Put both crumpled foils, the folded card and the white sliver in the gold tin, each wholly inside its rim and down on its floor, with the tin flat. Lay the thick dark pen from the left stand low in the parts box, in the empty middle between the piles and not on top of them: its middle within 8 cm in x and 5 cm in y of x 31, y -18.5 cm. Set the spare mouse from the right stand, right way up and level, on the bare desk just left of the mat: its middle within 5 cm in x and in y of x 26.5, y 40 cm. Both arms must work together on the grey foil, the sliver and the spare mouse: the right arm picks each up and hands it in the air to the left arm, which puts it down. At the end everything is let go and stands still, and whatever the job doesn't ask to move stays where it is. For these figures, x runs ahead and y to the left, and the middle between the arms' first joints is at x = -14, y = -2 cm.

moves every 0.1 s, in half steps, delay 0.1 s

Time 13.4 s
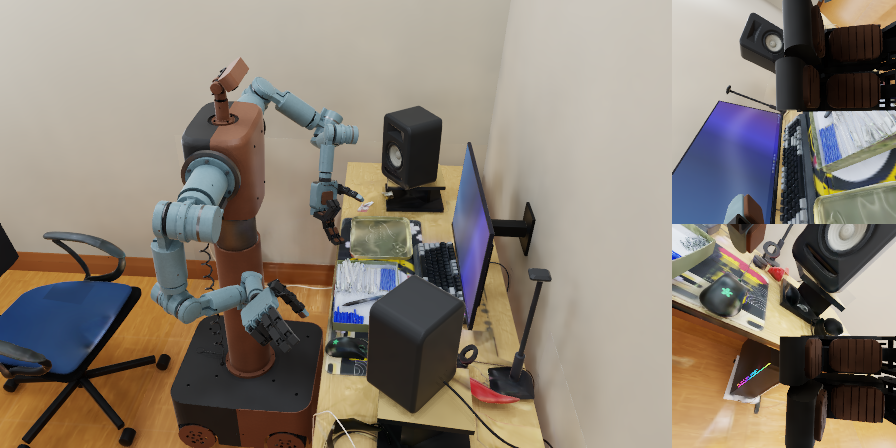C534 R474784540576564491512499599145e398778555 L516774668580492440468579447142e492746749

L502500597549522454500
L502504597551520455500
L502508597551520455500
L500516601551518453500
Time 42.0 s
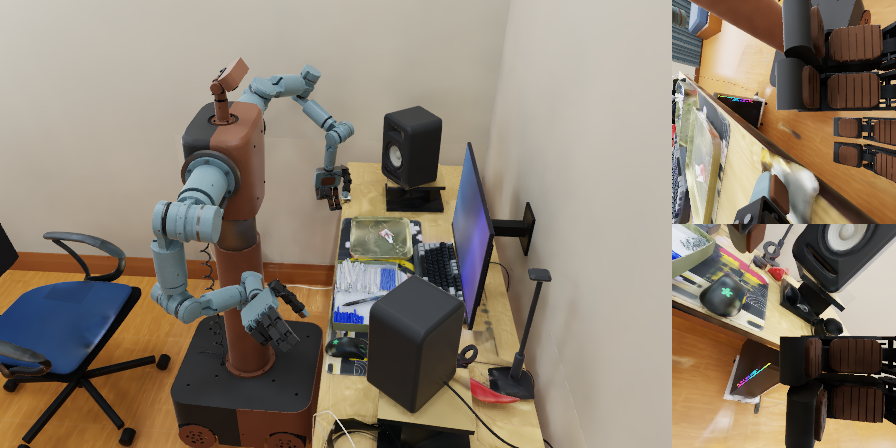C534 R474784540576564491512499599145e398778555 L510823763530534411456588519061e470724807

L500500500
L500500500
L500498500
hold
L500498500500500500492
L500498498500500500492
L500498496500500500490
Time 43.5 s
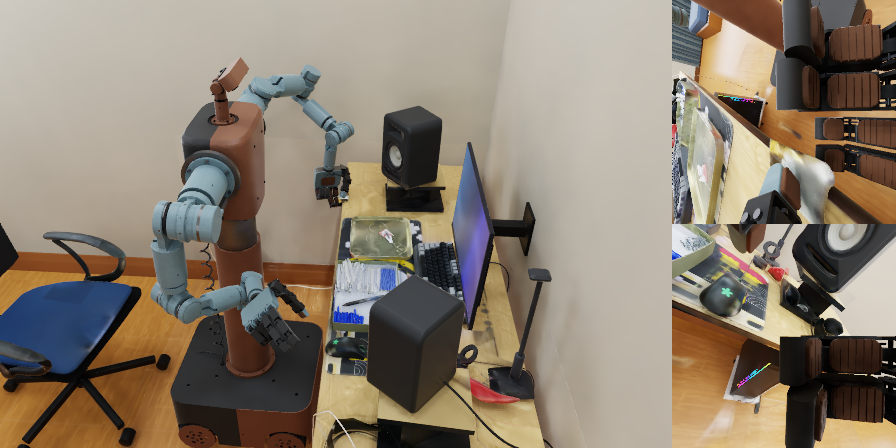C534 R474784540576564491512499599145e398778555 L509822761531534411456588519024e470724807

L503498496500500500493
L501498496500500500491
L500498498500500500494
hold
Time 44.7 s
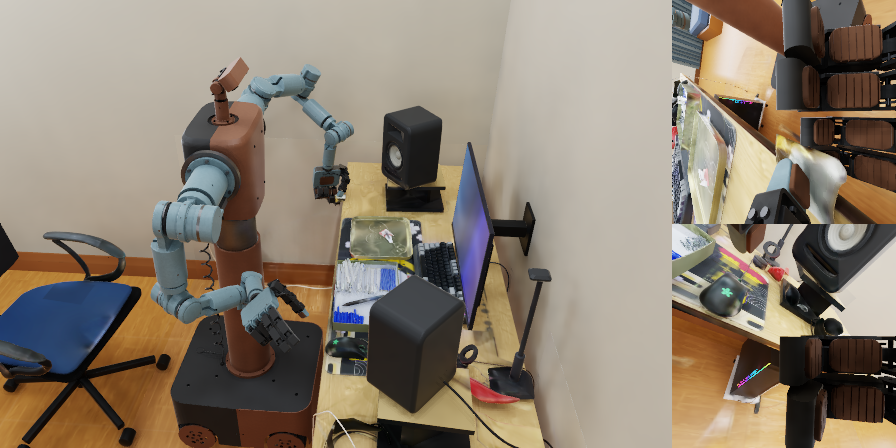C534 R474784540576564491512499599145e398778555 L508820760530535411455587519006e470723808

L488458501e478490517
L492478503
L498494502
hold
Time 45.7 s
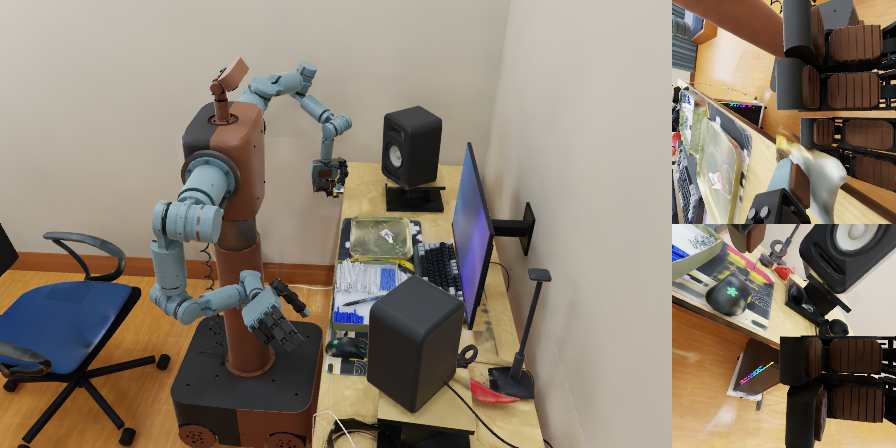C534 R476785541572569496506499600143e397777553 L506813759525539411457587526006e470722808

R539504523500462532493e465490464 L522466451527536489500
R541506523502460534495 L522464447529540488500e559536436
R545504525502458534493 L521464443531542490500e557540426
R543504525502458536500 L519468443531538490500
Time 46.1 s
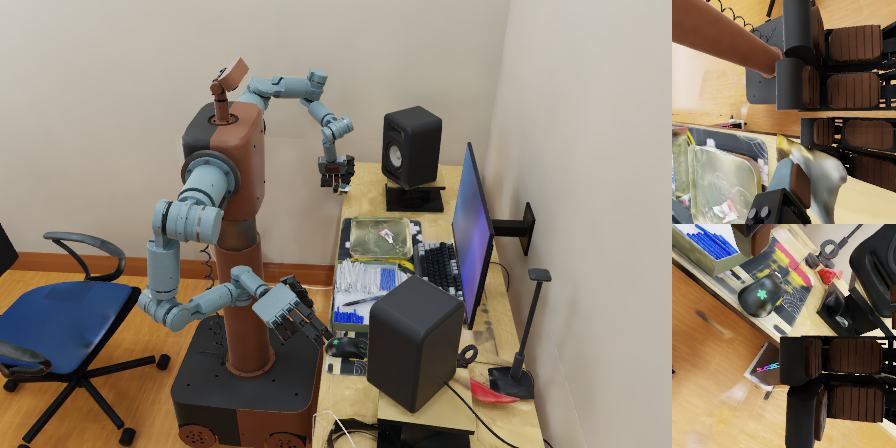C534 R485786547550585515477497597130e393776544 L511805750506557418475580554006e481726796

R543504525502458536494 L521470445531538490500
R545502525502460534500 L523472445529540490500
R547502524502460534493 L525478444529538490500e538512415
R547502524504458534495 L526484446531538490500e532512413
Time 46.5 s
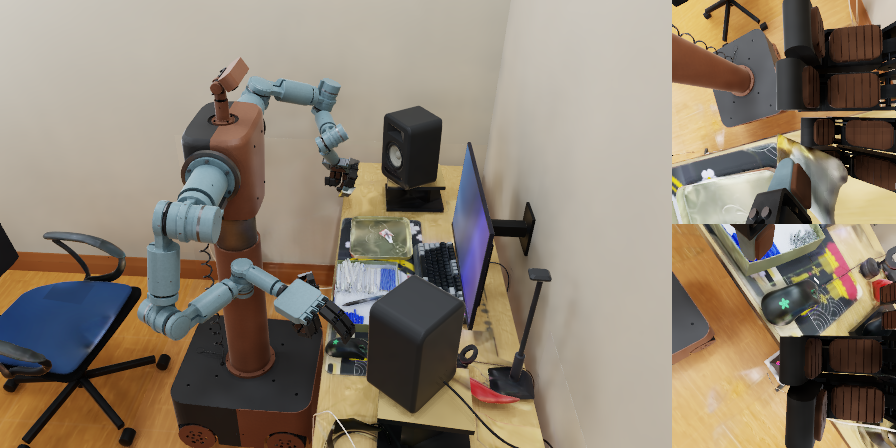C534 R495789552516595526450485585119e396774535 L515799740488575435499566575006e492729778

R547500524504460532494 L525492441531540490500
R549500524502460532500 L529496438533542488500
R547500522504464530495 L532502434533542488500
R545500521503468526500 L534510433533542488500
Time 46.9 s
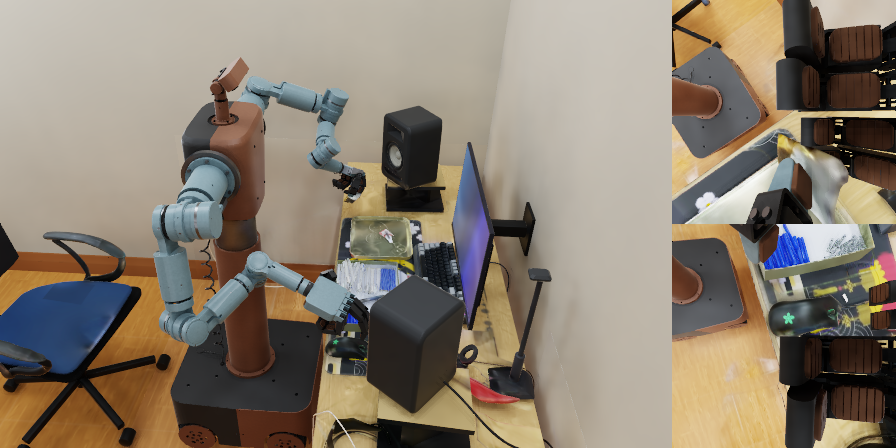C534 R504791558481594527433468567109e410772528 L521798728478589461528544585006e498730759

R547508518501470526495 L534518435533540488500
R550514514501472524500 L535522437531540490500e489524425
R553528508502482516500 L533524438529538490500e482528438
R553542502501490510500 L529528442529534490500
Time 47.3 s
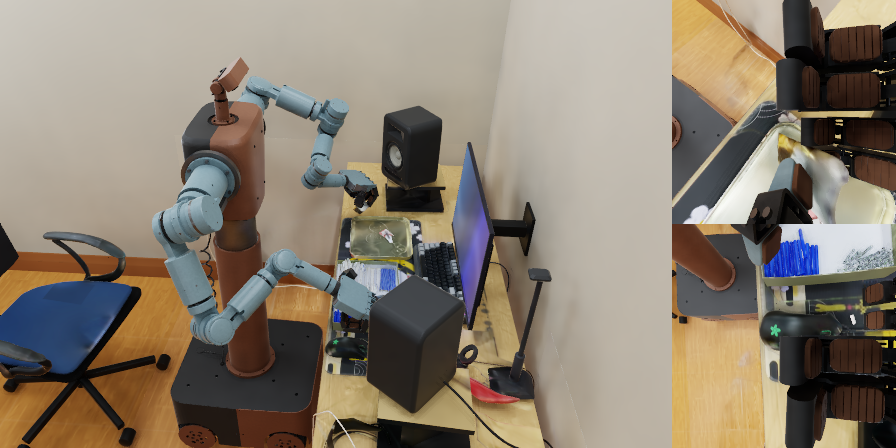C534 R514794562459588522427454551101e426768524 L530801714479597491556520580006e497732742

R538542497499494506500 L521534457521526493500
R528532495 L514542470514518496500
R514518496 L506540487508508497500
R504504500 L500534496
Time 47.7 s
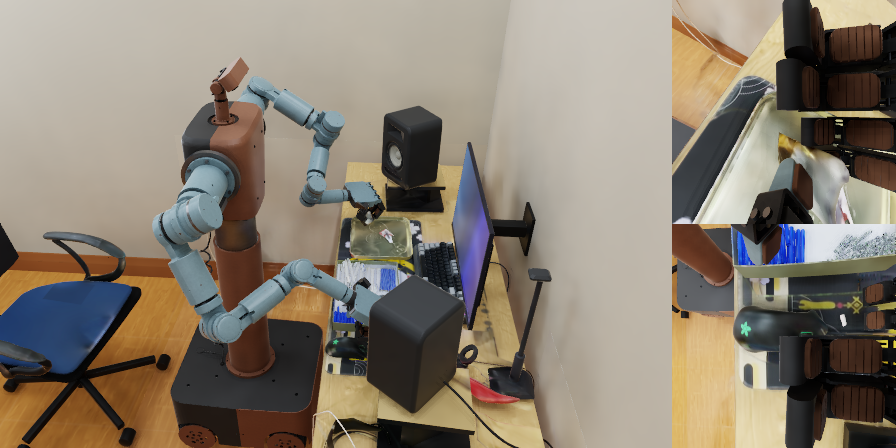C534 R521802561454587520428451548101e430767524 L534809706483598508570506571005e494737733

L495518495500500502529e488522501
L493504491500500502529e492514501
L495500493500500500513
hold
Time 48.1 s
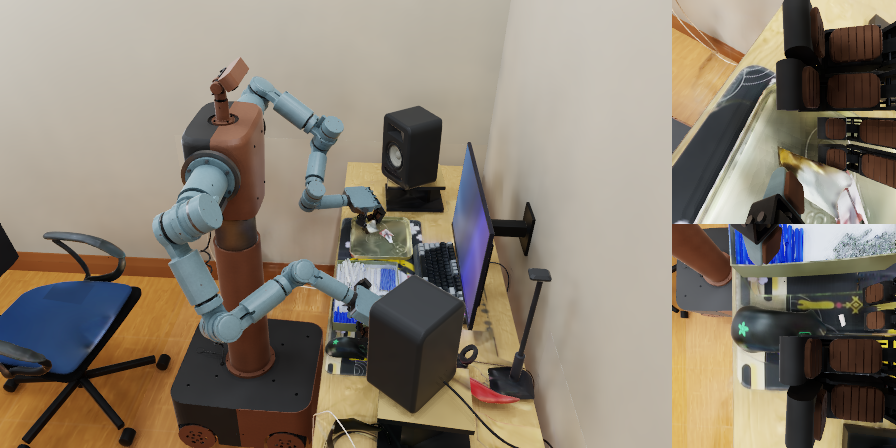C534 R521802561454587520427451548101e431767525 L534812705483598509570506571029e492741732

L497472504500500500506
L494442513500500500507
L496428513498500498509
L496428513498500498506
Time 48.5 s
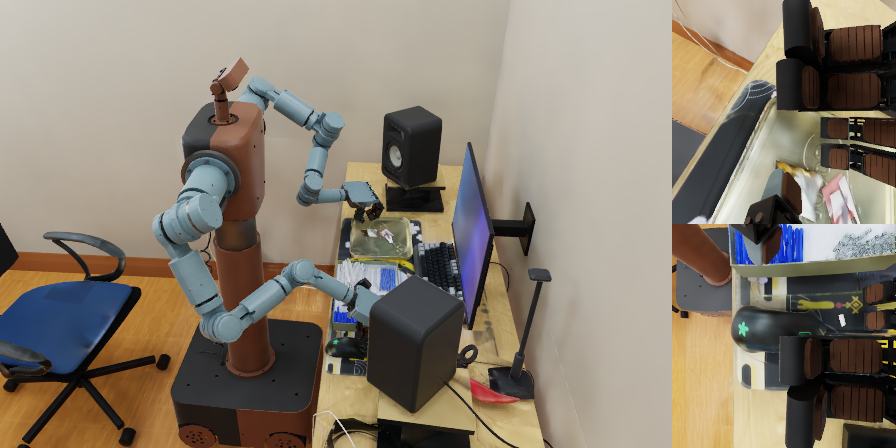C534 R521802561454587520427451548101e431767525 L531805706482598509570506571036e494737734

L499460506
L502488502e501502508
Le497510506
hold
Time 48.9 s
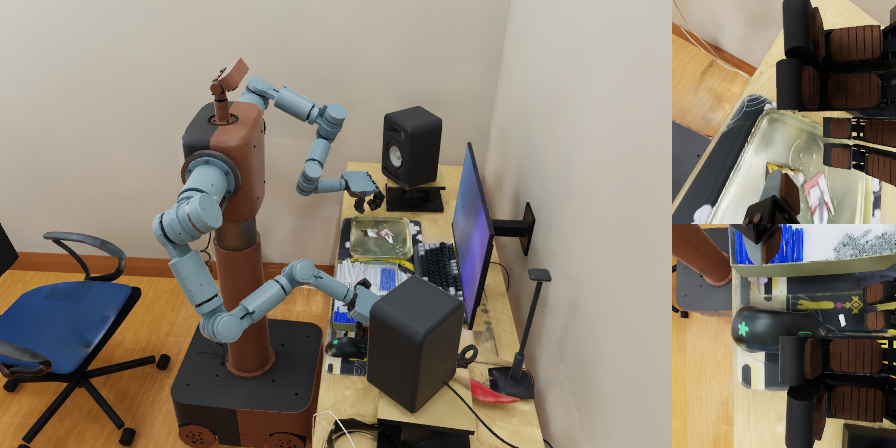C534 R521802561454587520427451548101e431767525 L532797708484598509571505571039e497732736

hold
hold
R500506502500506500500
R503510506502514500500
R504518514500524500500
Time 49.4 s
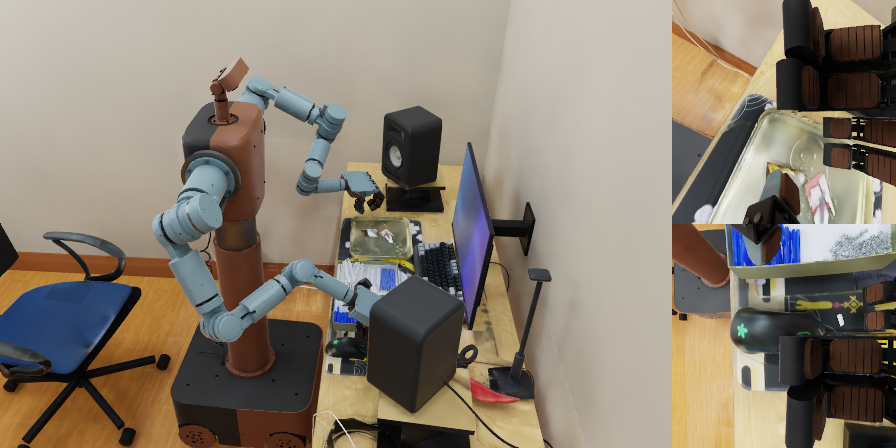C534 R522802561456587522429451551101e431768526 L532797708484598508570506571039e496733737

R506526519500532500500
R504522520500524500500
R501514512500516500500
R500506504500508500500
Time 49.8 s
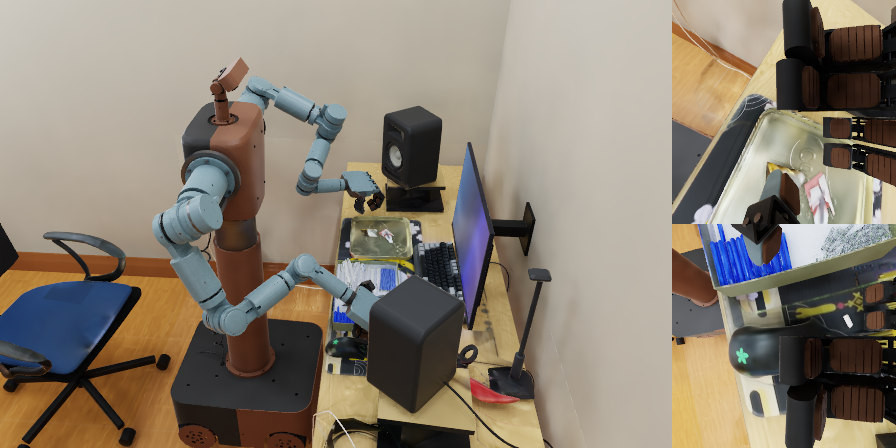C534 R523806564461587530440451563101e432771535 L532797708484598508571506571039e496733737

hold
hold
hold
R500504500
R500504500
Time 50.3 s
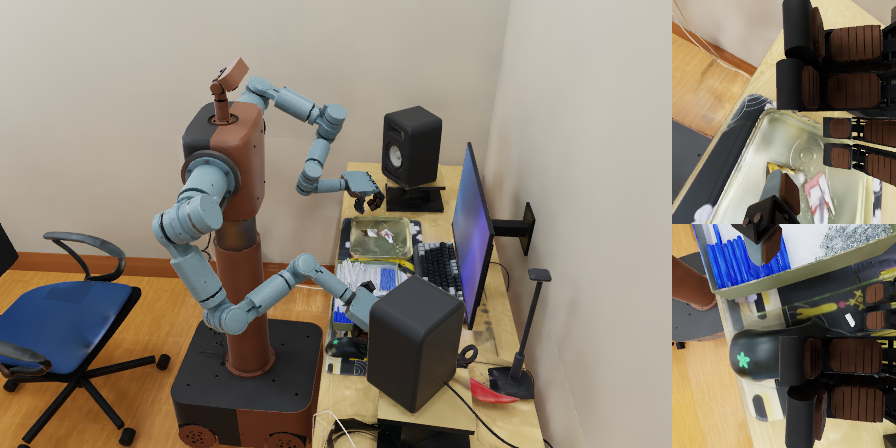C534 R523807564462587531441451564101e433771536 L532797708484598508571506571039e496733737

R500504500
R500504502
R500504500
R500504500
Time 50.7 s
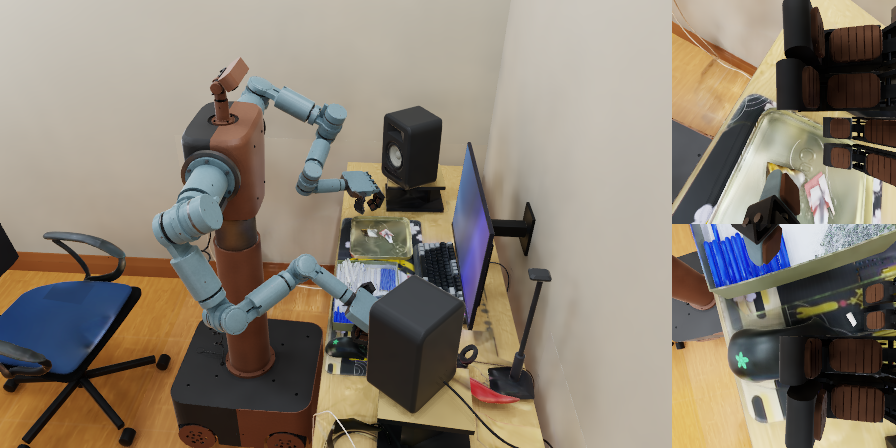C534 R523808565461587531441451565101e432771536 L532797708484598508571506571039e496733737

R500504500
R500504500
R500504500
R500504500
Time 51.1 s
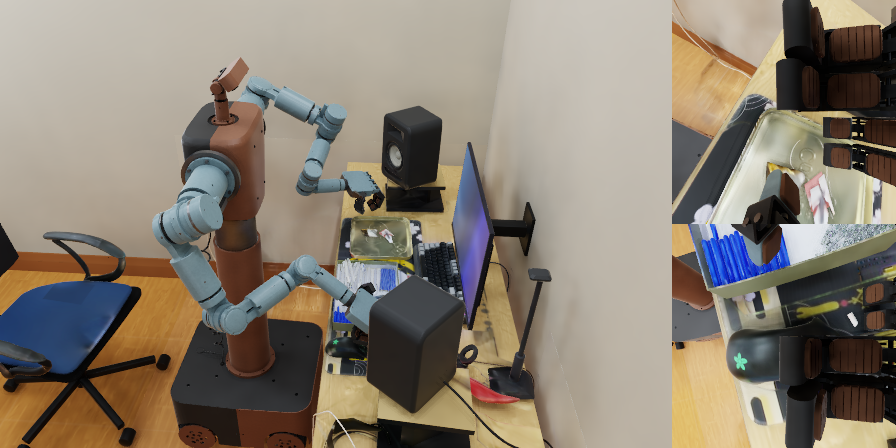C534 R523809565462587531441451564101e432771536 L532797708484598508571506571039e496733737

R500500500
R500500500
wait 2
R491500505
R481500510500504500500
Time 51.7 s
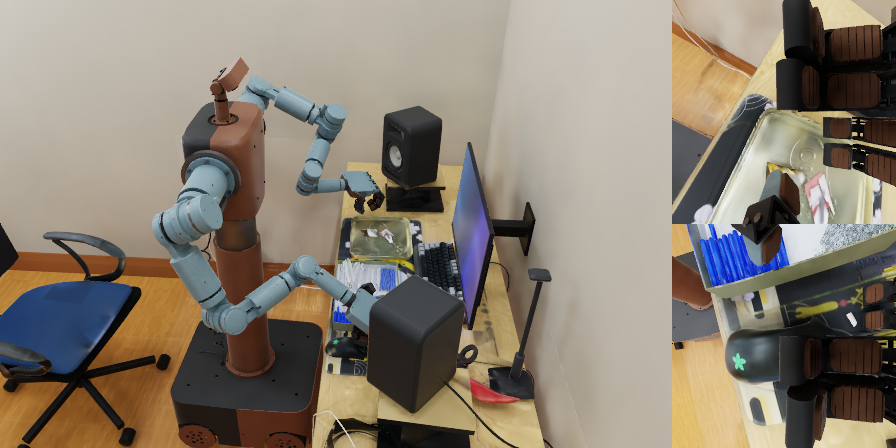C534 R523809565462587531441451565101e432771537 L532797708484598508571506571039e496733737

R482502518500510500500
R489502526500514500500
R494500517500508500500
R492500517
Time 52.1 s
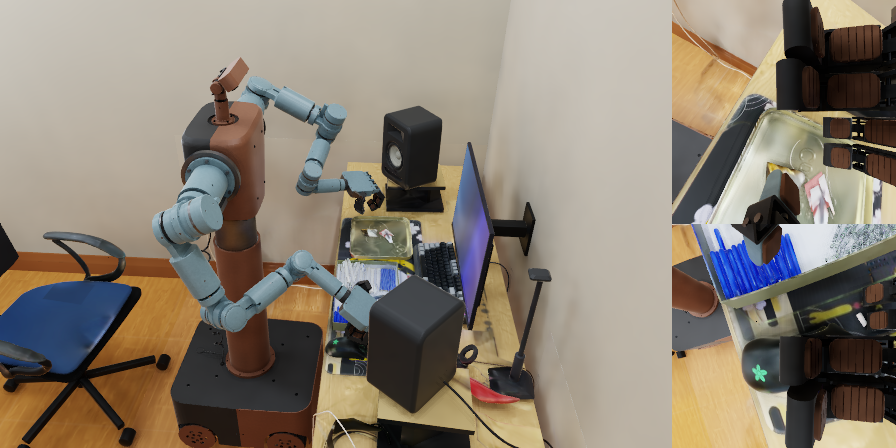C534 R520809568464587533446452569103e431773541 L532797708484598508571506571039e496733737

R486500520
R488502516
R485500512500490500500
R477500511500482500500
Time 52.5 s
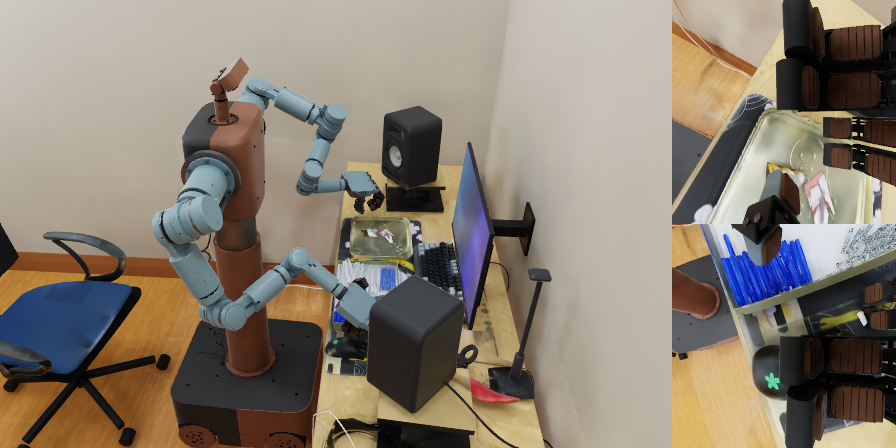C534 R518809571464587532445452569102e430773542 L532797708484598508571506571039e496733737

R483502508502488500500
R484502498500486500500
R475502495500478500500
R481502496500484500500
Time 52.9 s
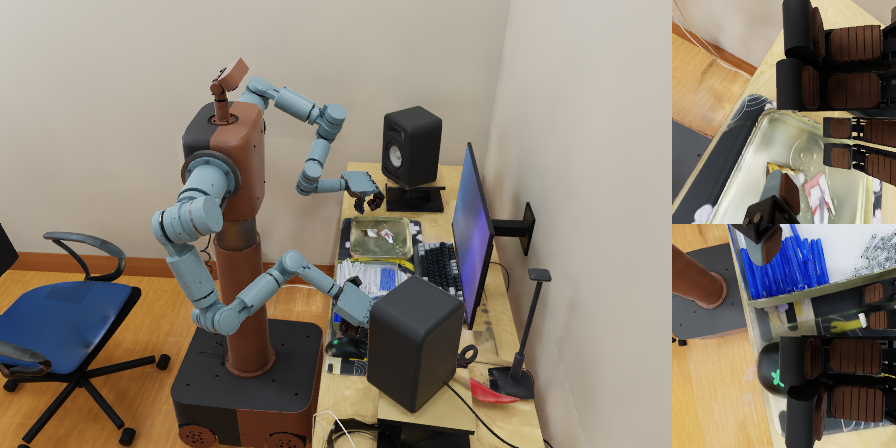C534 R514809572460587528437452561102e426773538 L532797708484598508571506571039e496733737

R481502494500486500500
R475502495500482498500
R481504494500488498500
R479504496
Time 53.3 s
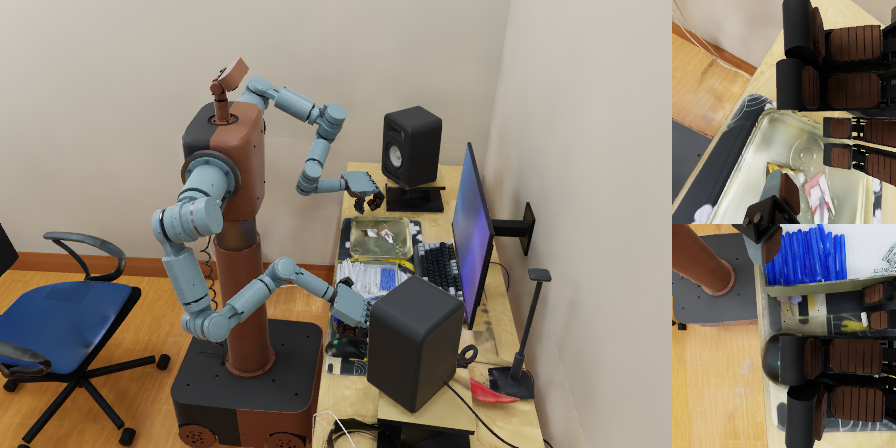C534 R509809571458588523429453553102e421773531 L532797708484598508571506571039e496733737

R474500499500496498500
R480502500
R480506500
R474504503
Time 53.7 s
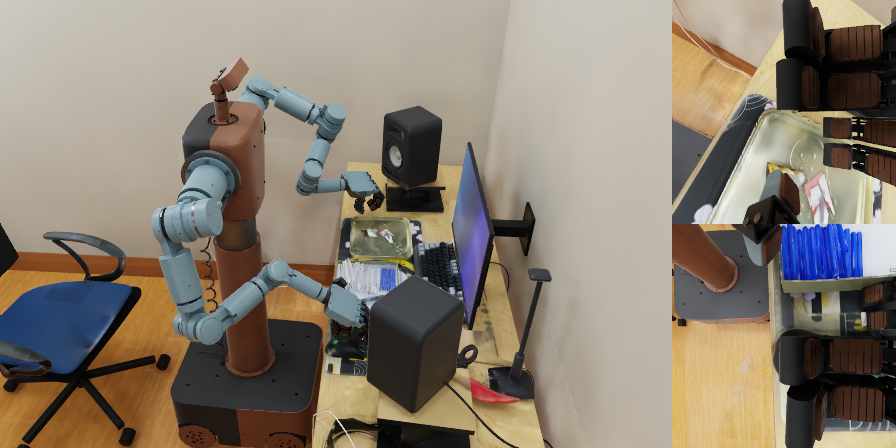C534 R505809571459588522427453551102e416772529 L532797708484598508571506571039e496733737

R480502502500500498500
R482502500
R478504501
R478502503500500498500
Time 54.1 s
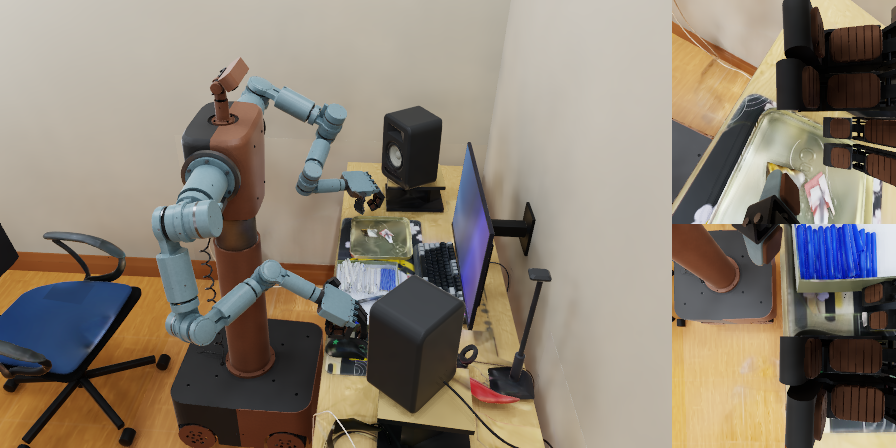C534 R501809572460589522427454551102e412773528 L532797708484598508571506571039e496733737

R480502502
R480504502
R482502502
R484502502500500498500
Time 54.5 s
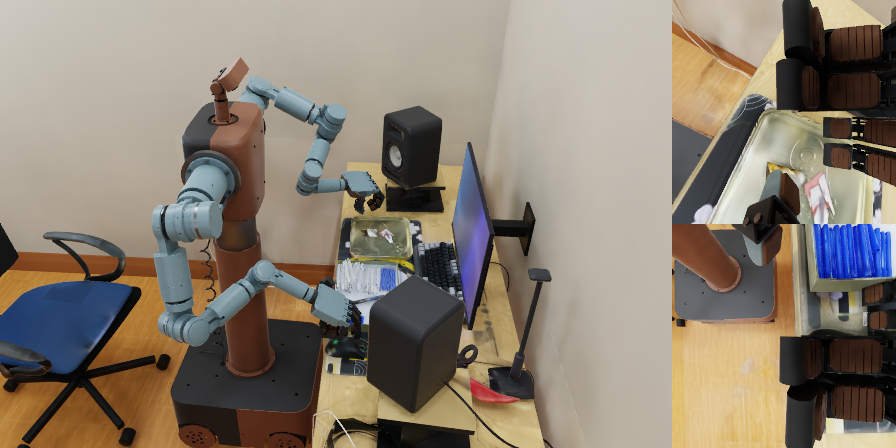C534 R497809572461589522426455551102e408772528 L532797708484598508571506571039e496733737

R490502501
R492502501
R490500501
R488502501
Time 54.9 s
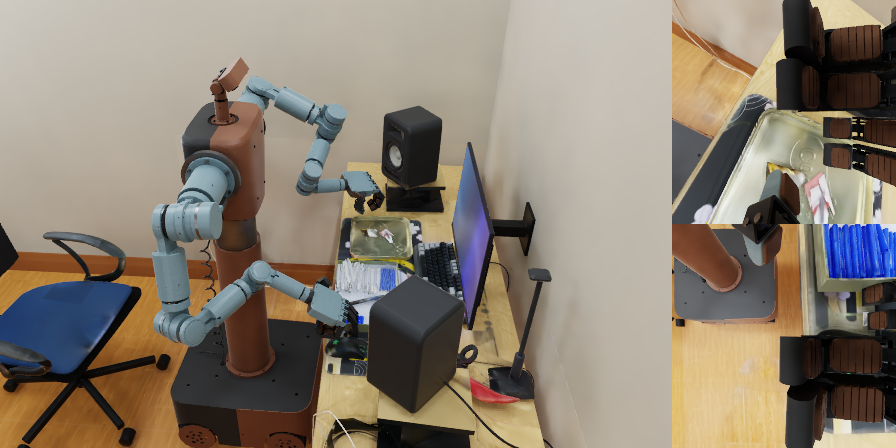C534 R495809573462590522426456551102e406772528 L532797708484598508571506571039e496733737

R490502501
R492502501500500498500
R492500501
R492502499
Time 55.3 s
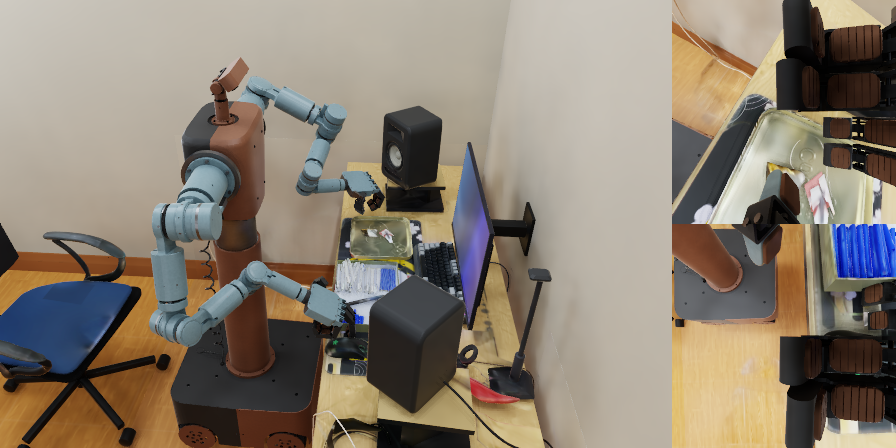C534 R493810573462590522426456551102e404772528 L532797708484598508571506571039e496733737

R494502501
R494500501
R494500501
R496500500
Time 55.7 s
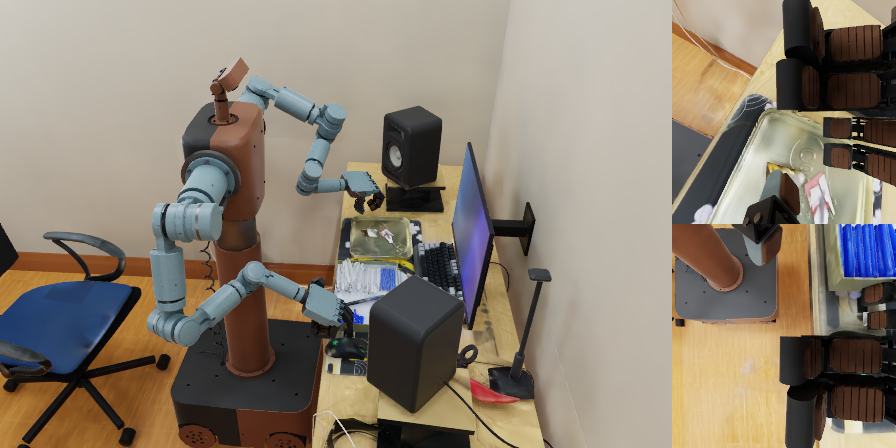C534 R492810573462590522426457551102e402772528 L532797708484598508571506571039e496733737

R496500500
R494502501
R494502501500500498500
R494500501
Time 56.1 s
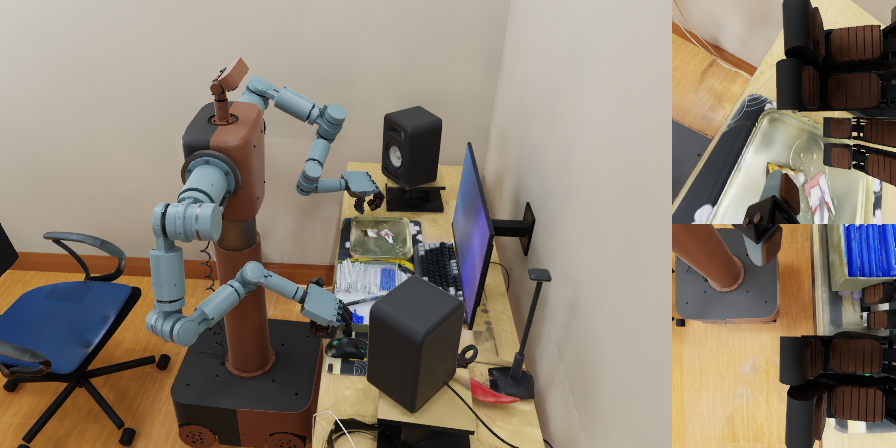C534 R491810573463590522426457551102e402772527 L532797708484598508571506571039e496733737

R494502501
R496502500
R496500500
R496500500
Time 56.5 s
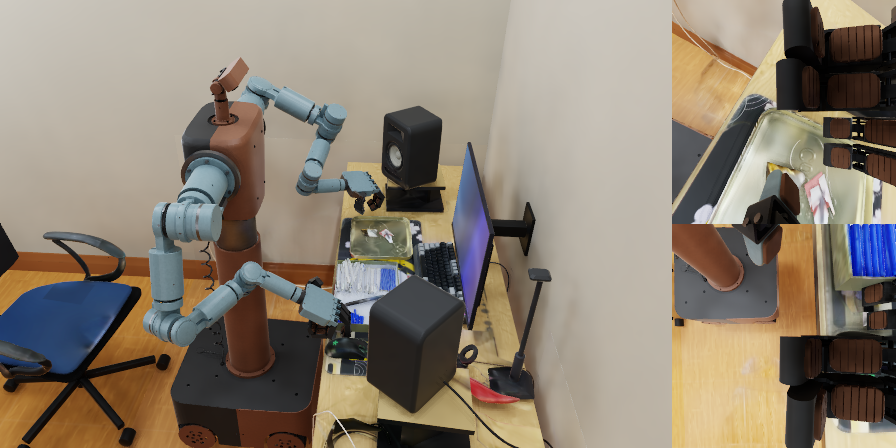C534 R490810573463590522425457551102e400772527 L532797708484598508571506571039e496733737

hold
hold
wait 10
R492500501
R486502500500500496500
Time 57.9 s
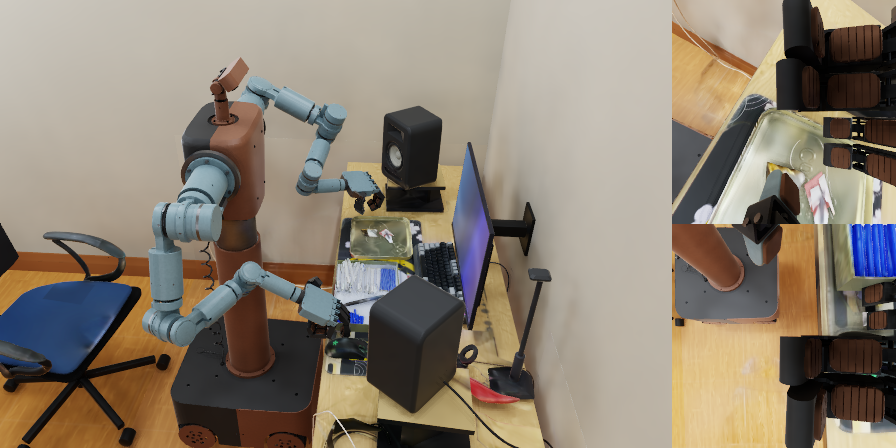C534 R489810573463590522425457551102e400772528 L532797708484598508571506571039e496733737

R485504506499510494500
R485506510498518496500
R492504517500526496500
R496504521499532494500
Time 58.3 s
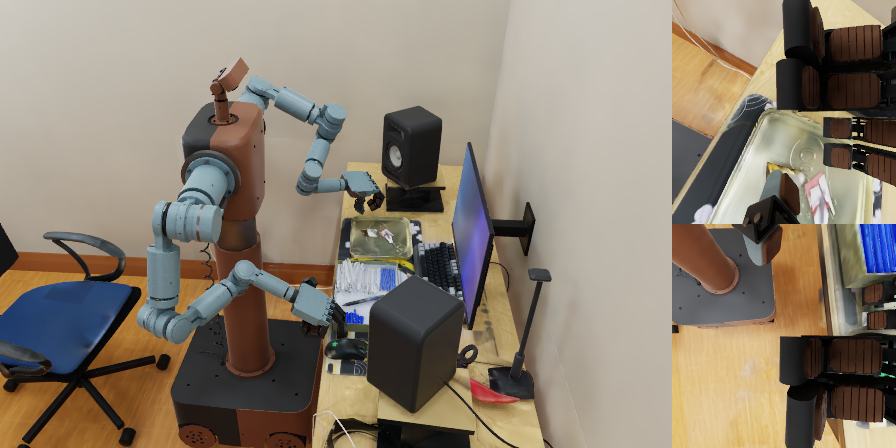C534 R487810574469592524429461559102e396773533 L532797708484598508571506571039e496733737

R501504522499532494500
R505504522500532496500
R504502514500518498500
R504500514500516498500
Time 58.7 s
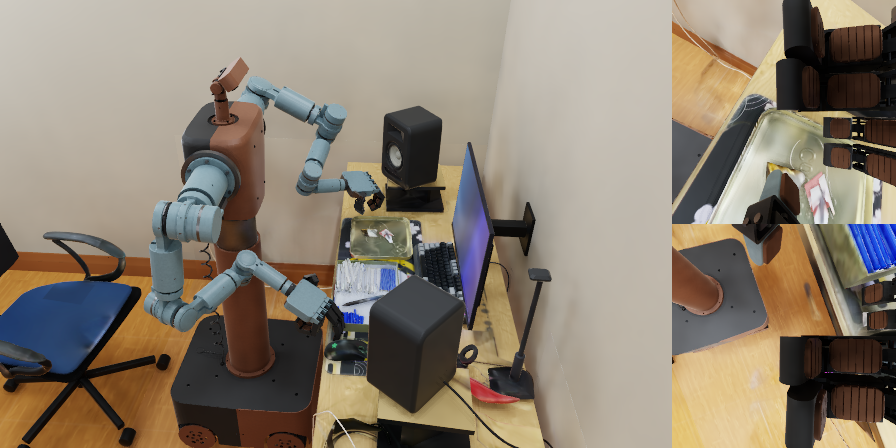C534 R487811578479593530443464574102e397777547 L532797708484598508571506571039e496733737

R505502511498524498500
R506502513498520498500
R507500511500518498500
R507500509500520498500
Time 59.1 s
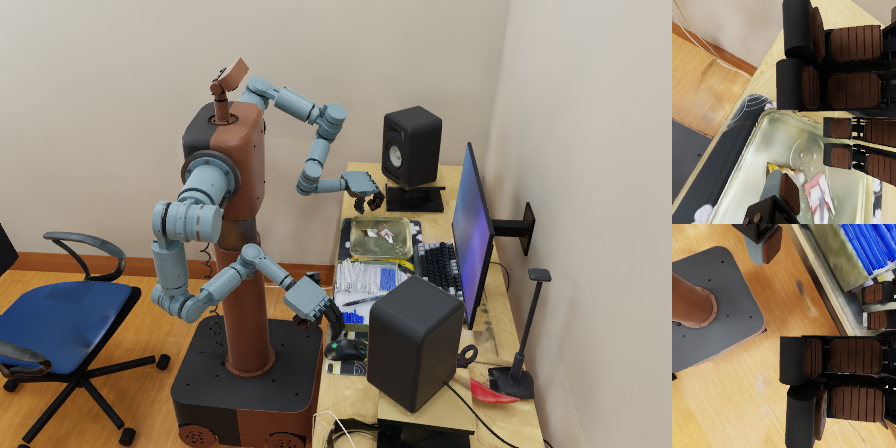C534 R488812580485594531454465581102e400778556 L532797708484598508571506571039e496733737

R507500511498520498500
R505502507498512500500
R505502507500510500500
R505500505500514498500
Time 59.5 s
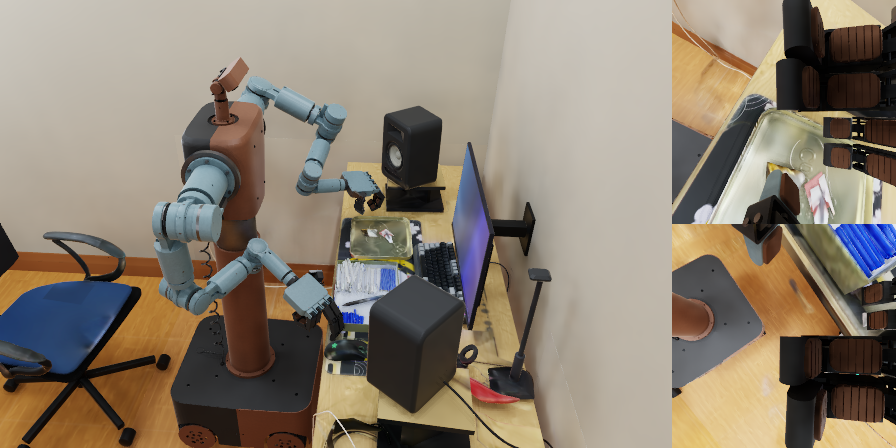C534 R489812582489594532463466587102e403778564 L532797708484598508571506571039e496733737

R505500505498514500500
R505500505498512500500
R507500505500512498500
R504500503500508500500
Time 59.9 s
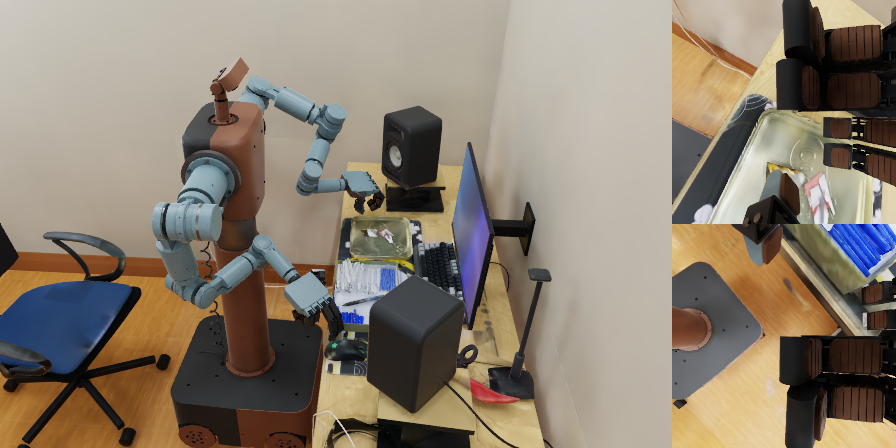C534 R490812583493594532472467590102e406777570 L532797708484598508571506571039e496733737

R502500504500506500500
R504500503500508500500
R504500501500508500500
R504500503500508500500
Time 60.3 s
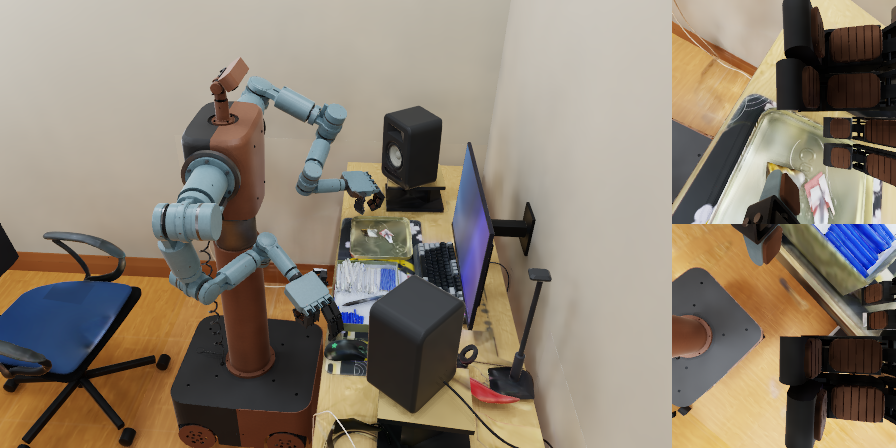C534 R491812583495594533477467592102e409776573 L532797708484598508571506571039e496733737

R502500504500508500500
R504498503500508500500
R504500501500508500500
R504500501500508500500e521498504
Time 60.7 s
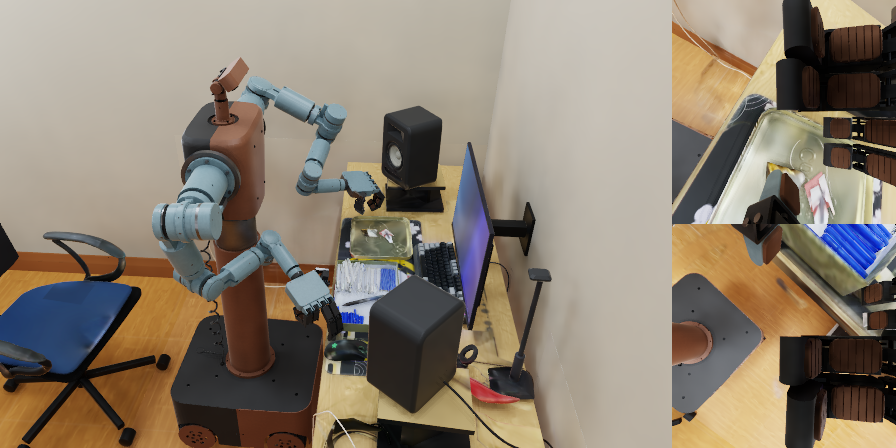C534 R492812584497594533483467593102e411776576 L532797708484598508571506571039e496733737

R504500501500508500500e525498503
R506498503498508500500
R504500503498508500500
hold
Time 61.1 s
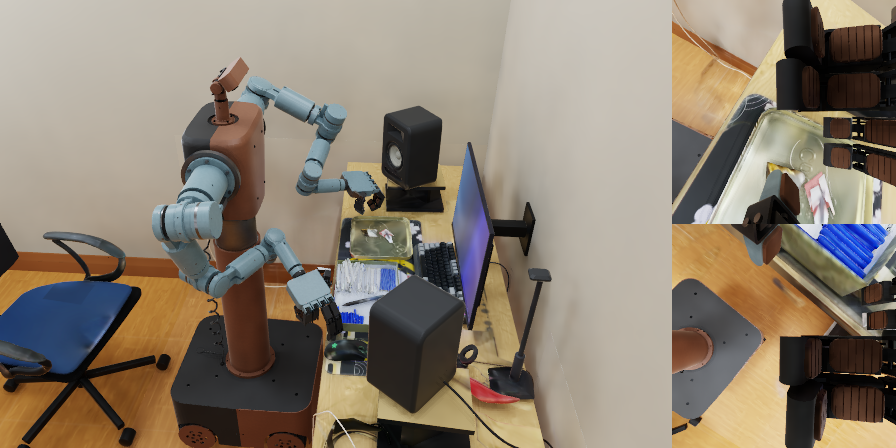C534 R492812584499595532489468594102e415775578 L532797708484598508571506571039e496733737

hold
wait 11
R498500502
R497500506
R497500506
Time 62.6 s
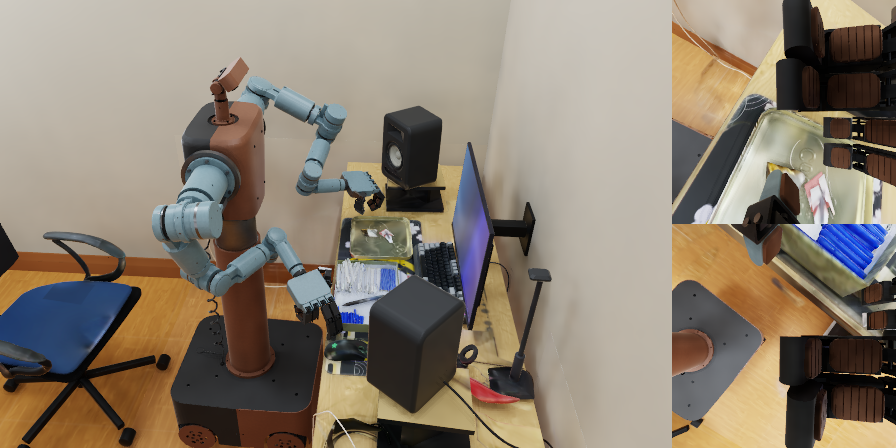C534 R492812585500595532490468594102e416774579 L532797708484598508571506571039e496733737

R497500506
R499500504
Re509500493
R501496496e513502488
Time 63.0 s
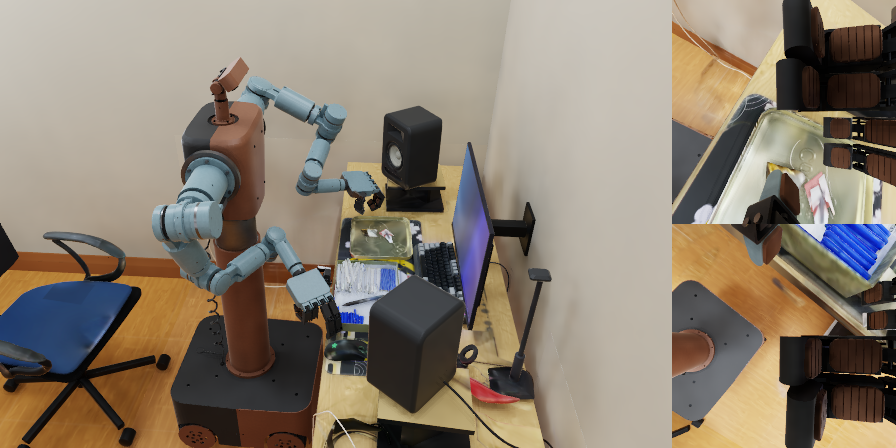C534 R492812586500595532490468594102e416774579 L532797708484598508571506571039e496733737

R505492491
R498474498
R491458505
R488468499512510503494
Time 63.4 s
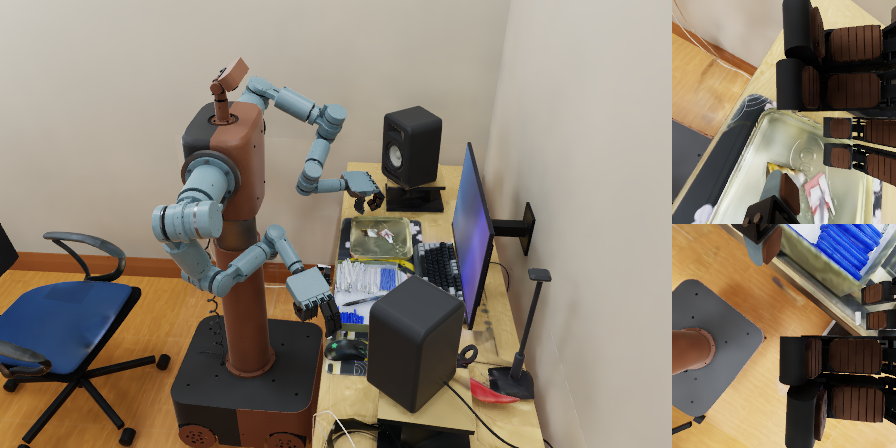C534 R491809585499595532490468594101e417774578 L532797708484598508571506571039e496733737

R485482492523522505494
R484498482529530508492
R485508478535534510494e518498498
R485510476537536509492e520500496
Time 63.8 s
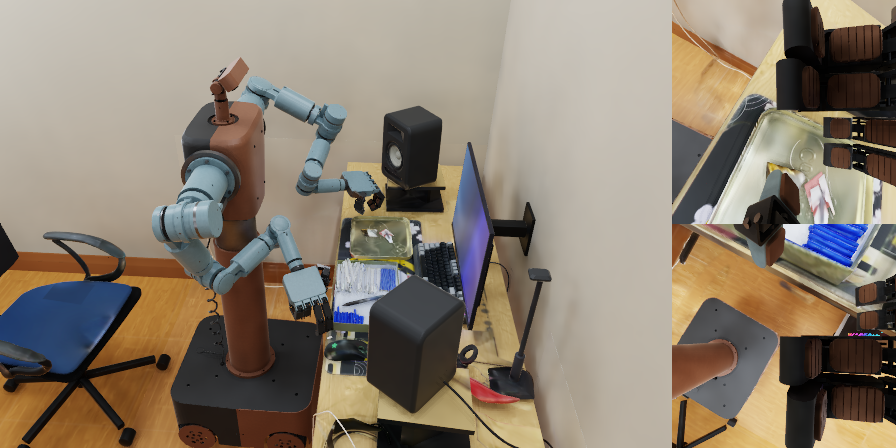C534 R488806582502588548508452587089e418774580 L532797708484598508571506571039e496733737

R487510475535536510494
R485512476538536511492
R485510474538536511494
R487510475535536510492
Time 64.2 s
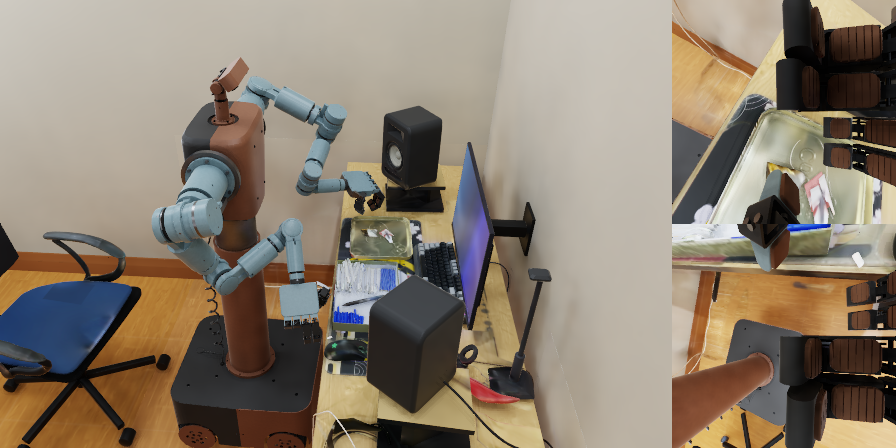C534 R484809576512572569535432565075e422774580 L532797708484598508571506571039e496733737

R489512477535534510494
R495512478533532510493
R502512480531530508495
R520522483531530508488
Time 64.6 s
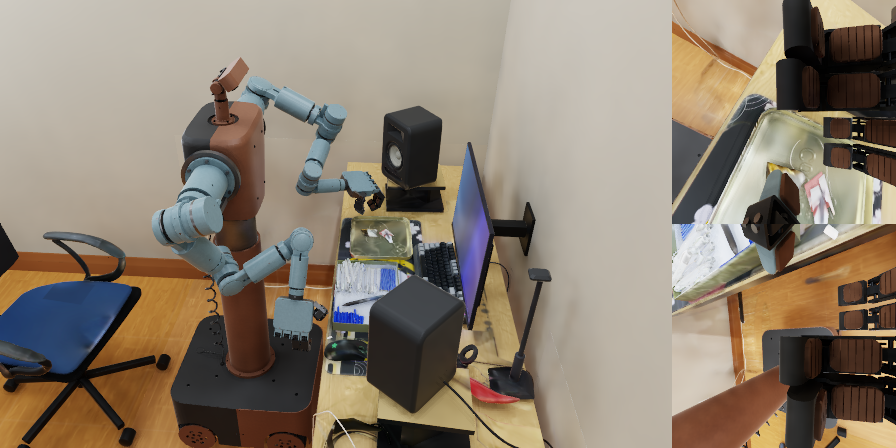C534 R482812570526554580553423535062e426774578 L532797708484598508571506571040e496733737

R536532485531532510490
R535524492523522507495
R528514497514512502500
R514506500506506501500
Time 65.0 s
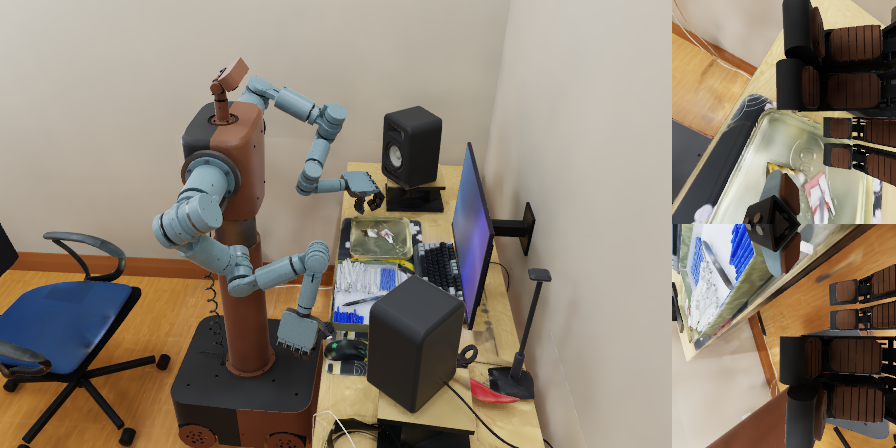C534 R488818568539540583562422508047e434773575 L532797708484598508571506571040e496733737

R504500501
hold
R502496502
R502496502
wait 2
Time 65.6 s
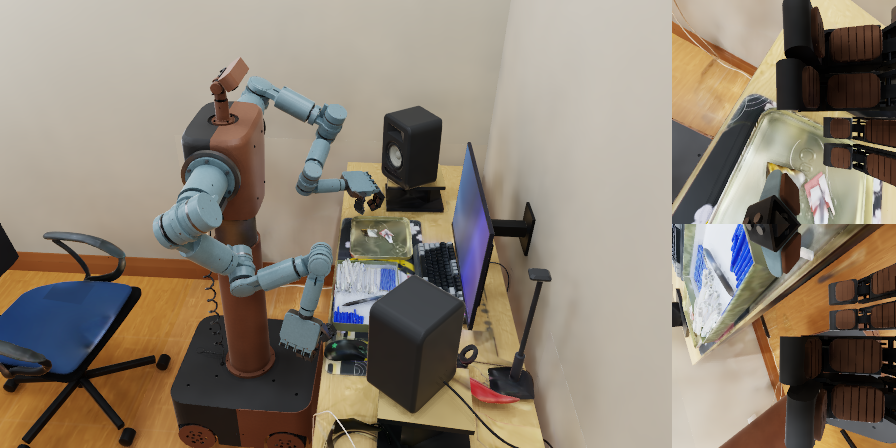C534 R489818568541538583562422506046e435772575 L532797708484598508571506571040e496733737

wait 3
R510508497500494500500
R517516494500490500500
R515518494500494500496
R510518497
